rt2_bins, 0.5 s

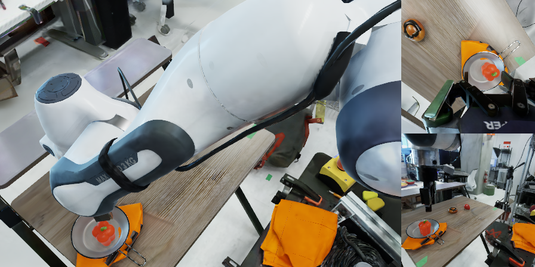R 629 220 138, 0 0 -100, -77 64 0, 69. Camera 233 384 830, 40 -50 -77, -78 -63 0

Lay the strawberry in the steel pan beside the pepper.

0 136 86 128 128 127 111 58
